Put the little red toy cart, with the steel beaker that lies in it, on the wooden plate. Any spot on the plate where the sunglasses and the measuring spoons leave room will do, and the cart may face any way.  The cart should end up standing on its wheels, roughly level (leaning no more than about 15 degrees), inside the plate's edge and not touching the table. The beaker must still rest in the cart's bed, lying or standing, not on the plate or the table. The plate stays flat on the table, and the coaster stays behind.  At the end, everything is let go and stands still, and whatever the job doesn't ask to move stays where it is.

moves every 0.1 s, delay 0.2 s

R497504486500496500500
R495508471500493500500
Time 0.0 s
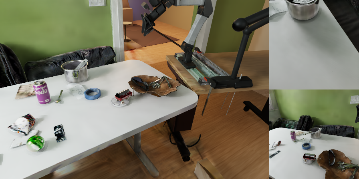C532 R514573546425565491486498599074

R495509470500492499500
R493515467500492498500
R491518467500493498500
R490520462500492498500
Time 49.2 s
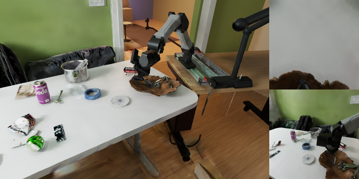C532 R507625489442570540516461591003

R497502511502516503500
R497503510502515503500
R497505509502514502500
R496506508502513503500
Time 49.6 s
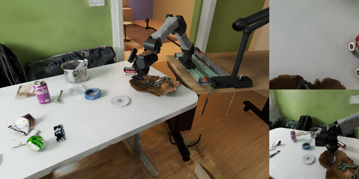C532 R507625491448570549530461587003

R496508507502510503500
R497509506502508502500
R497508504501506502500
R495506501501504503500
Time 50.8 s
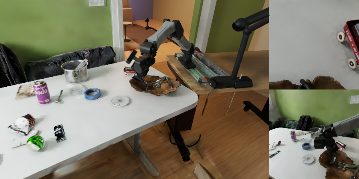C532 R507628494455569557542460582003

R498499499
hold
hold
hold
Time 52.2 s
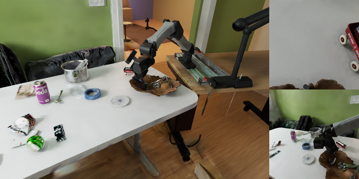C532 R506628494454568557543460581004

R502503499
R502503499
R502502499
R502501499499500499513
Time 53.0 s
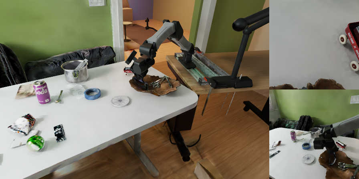C532 R506629493454568557543462582020

R502500501
R502499501
R502495500
R503492499
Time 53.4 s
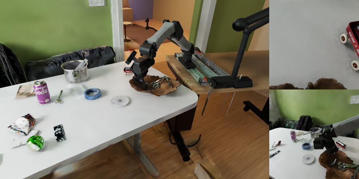C532 R506629493454569556543462582020

R504484498
R504478496
R506467495
R509460496499499501500
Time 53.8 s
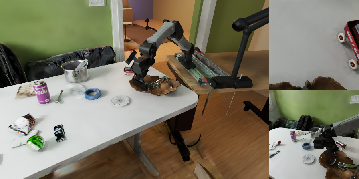C532 R507627493455569557543461581020

R510463503497497501500
R510466511495496501500
R507469516493496501500
R501474513491495503500
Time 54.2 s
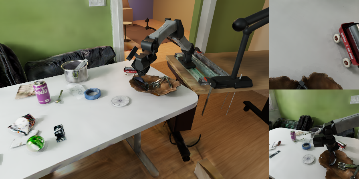C532 R511621494455570556540460582020

R496481513490495503540
R495487514491495503540
R495487514490494503540
R495486514490493503520
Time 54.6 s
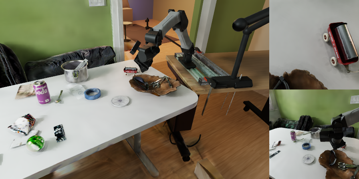C532 R514617500455573551537463585054

R496484515489493504506
R495484516488492504500
R496484519488492504500
R496485520488491503500
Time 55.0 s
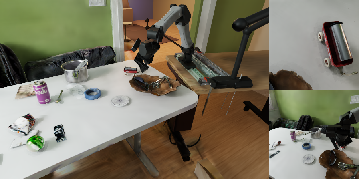C532 R515616507453577543532470590073

R497485523487490503500
R498485525486489503500
R498485526486489503500
R497485522487489504500
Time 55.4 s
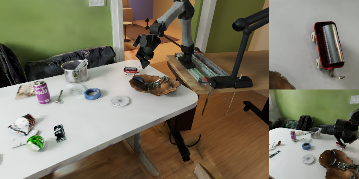C532 R517615517452582532527479594073

R496486517488490504500
R497489512490490504500
R498490510492492503500
R499491508494493503500
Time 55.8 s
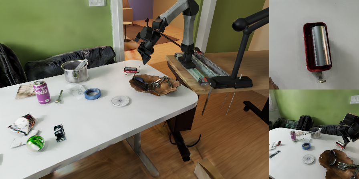C532 R518613525450585519521491597073

R499490507495494503500
R499491508496495503500
R499491509496496503500
R500491510496496503500
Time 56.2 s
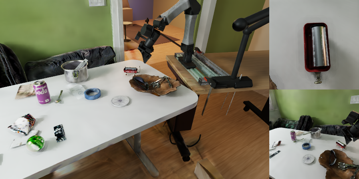C532 R518612528450586512516496599073

R500491509497496503500
R500491506498497503500
R499492503499498504500
R499493502499498504500
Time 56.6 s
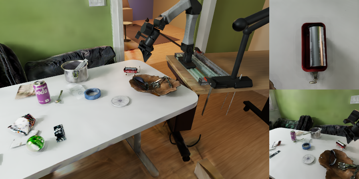C532 R518612530450586508514499599073

R499493503499499503500
R499492503500499503500
R498492503500500504500
R499493503500500503500
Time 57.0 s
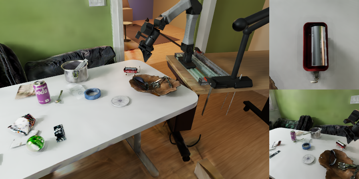C532 R518612530450586506512500599073

R499496503
R499499503
R500501502
hold
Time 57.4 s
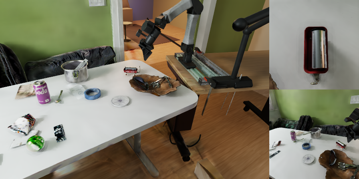C532 R518610530447585506512501599073

hold
R489506502
R478510504
R465516505
R456516503
R462507497499498503500
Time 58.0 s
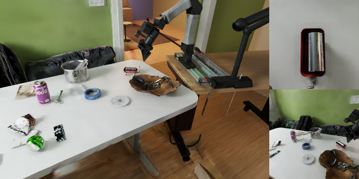C532 R515613533449586508514498599073

R461507495498497504500
R460512495498497504500
R463514496498498502500
R467521497498498502500
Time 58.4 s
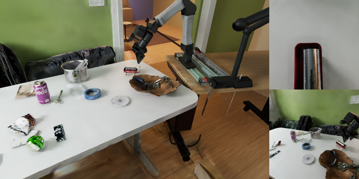C532 R504618534448585509513498599073

R472522496498498502500
R476517494497498502500
R479517494497498502500
R481514494497498503500
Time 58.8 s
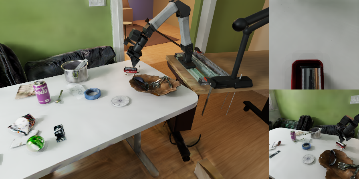C532 R498626535449585509513497599073

R482514494498499503500
R485510494498499502500
R488510495
R489509495
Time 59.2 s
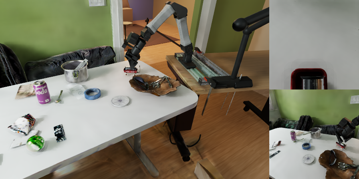C532 R495630535447585509513498599073

R489510496
R490511496
R492509496
R492509496
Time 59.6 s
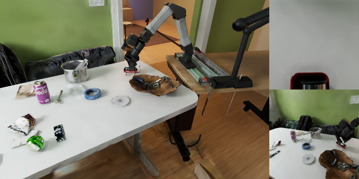C532 R494632535447584508513498599073

R492510496
R493510496
R494509496
R495506496
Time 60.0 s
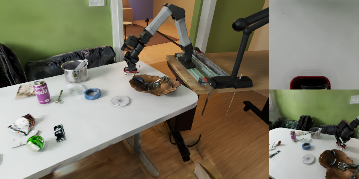C532 R493634535447584508513498599073

R495504496
R495504496
R496504496
R496503497
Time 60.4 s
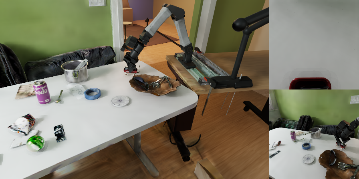C532 R493635535446584508513499599073

R496500498
R497498499
R498499499
hold
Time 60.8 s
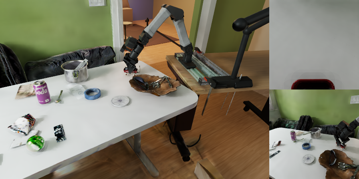C532 R492635534447584507512500599073

hold
hold
R500500500500500500460
R500500500500500500460
R500500500500500500460
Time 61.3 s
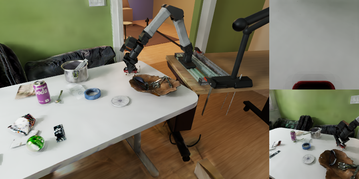C532 R492635534447584507512500599060

R500500500500500500460
R500500500500500500460
R500500500500500500460
hold
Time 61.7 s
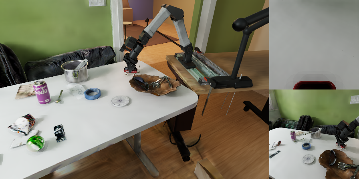C532 R491635534447584506512500599047

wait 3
R500493500
R500486500
R500473500
R500462500
R500450500
R501442500
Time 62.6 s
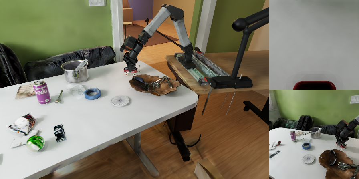C532 R491633534449585507512500599047

R505438495
R510440491
R521453481498501499490
R529464473497501498490
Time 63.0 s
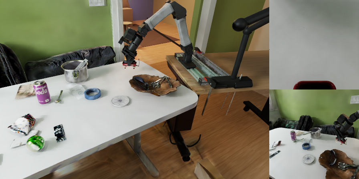C532 R490618533446584506512501599047

R533473470497502498490
R534481469497503499490
R532484469497504500490
R532488470497505501490
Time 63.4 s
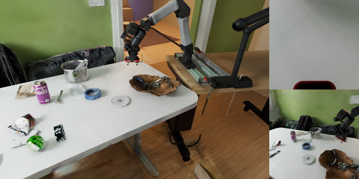C532 R497611523448586502509503600047

R534493470497505500490
R535495471497506499490
R534495472497506500490
R533494472496506500490
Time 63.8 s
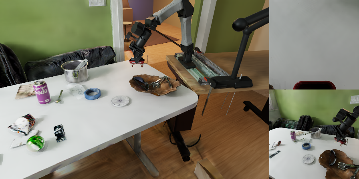C532 R505610510449586499509507599047

R533493472496506501490
R531493473496506501490
R531493472496507501490
R531493472496507501490
